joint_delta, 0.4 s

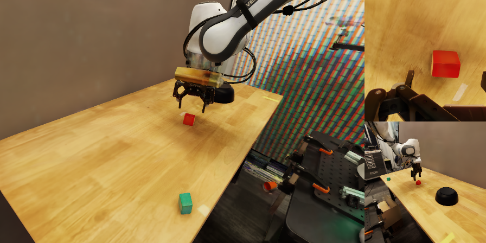R joints 31 33 -14 -108 12 139 70, 608 184 60, 0 0 -100, 87 49 0, 82. Camera 262 699 394, 50 -68 -53, -76 -65 11

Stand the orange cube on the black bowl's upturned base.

R490546513513510534514490
